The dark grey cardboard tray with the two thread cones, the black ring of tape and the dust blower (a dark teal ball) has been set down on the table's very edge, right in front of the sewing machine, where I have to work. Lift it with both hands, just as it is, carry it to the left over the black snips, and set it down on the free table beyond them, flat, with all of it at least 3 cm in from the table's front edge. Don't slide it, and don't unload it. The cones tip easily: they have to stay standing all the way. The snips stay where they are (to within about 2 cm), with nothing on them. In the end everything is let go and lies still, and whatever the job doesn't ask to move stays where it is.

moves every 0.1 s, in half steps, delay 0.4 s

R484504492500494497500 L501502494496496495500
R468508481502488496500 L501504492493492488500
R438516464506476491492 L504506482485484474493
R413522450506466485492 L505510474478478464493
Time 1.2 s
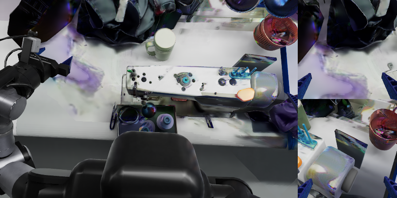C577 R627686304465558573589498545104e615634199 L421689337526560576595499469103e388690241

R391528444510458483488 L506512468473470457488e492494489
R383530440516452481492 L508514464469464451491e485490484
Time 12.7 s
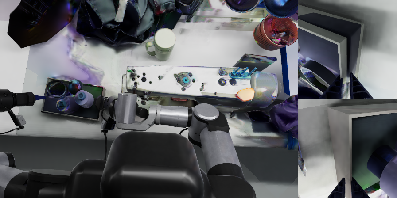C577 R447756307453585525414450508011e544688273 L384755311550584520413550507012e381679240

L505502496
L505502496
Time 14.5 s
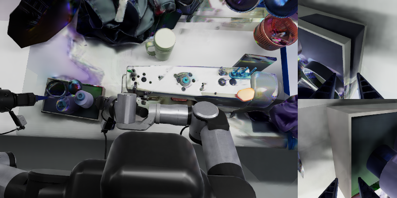C577 R448755307453585525414450507031e545687274 L384755310551584520414550507032e380678240

R529426471 L471428484
R524436475e526466521 L476436488
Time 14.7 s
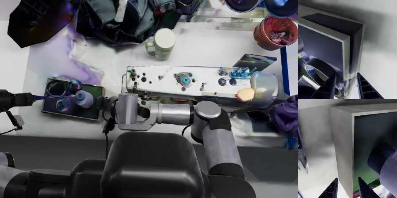C577 R450752306453585525414450508031e548686274 L382751309551584520414551507032e379676239

R517448480e518464521 L484450489
R509472488 L492474493
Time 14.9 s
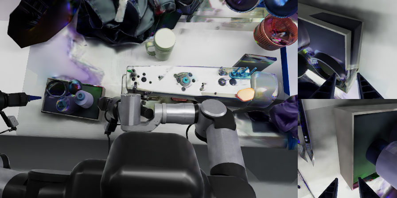C577 R454744303454585525414450508031e553684276 L378742308551584520414551507032e377672238

R501490494 L496492498
hold
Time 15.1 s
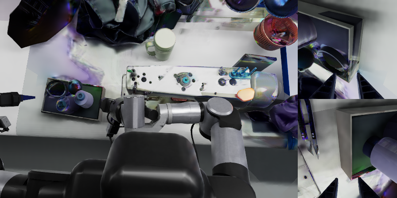C577 R456739301453585525414450508031e555682277 L376737307551584520414550507032e376670237

hold
hold
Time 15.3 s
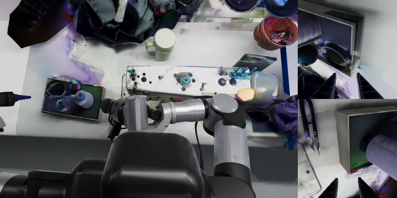C577 R457736300453585525414450507031e556679279 L375734306551584520414550507032e375668236

hold
hold
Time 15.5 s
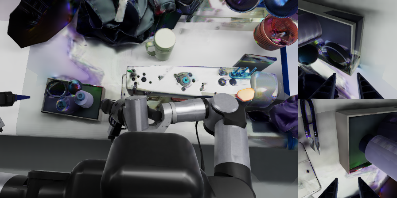C577 R457736300453585525414450507031e556679279 L375734306551584520414550507032e375668236

hold
hold
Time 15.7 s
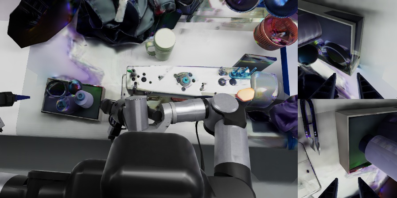C577 R457736299453585525414450507031e556679279 L375734306551584520414550507032e375668236

hold
hold
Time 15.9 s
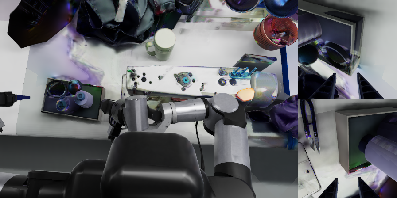C577 R457736299453585525414450507031e556679279 L375734306551584520414550507032e375668236

hold
hold
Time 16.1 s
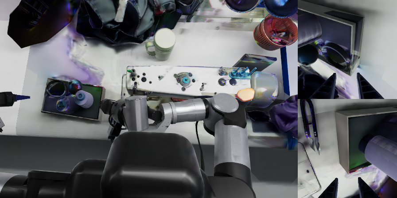C577 R457736299453585525414450507031e556679279 L375734306551584520414550507032e375668236

hold
hold
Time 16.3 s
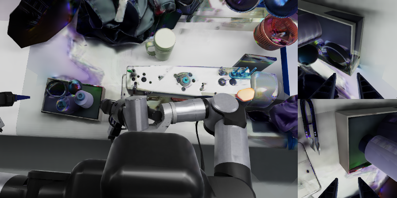C577 R457736299453585525414450507031e556679279 L375734306551584520414550507032e375668236

hold
hold
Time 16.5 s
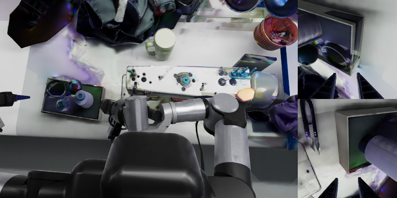C577 R457736299453585525414450507031e556679279 L375734306551584520414550507032e375668236

done
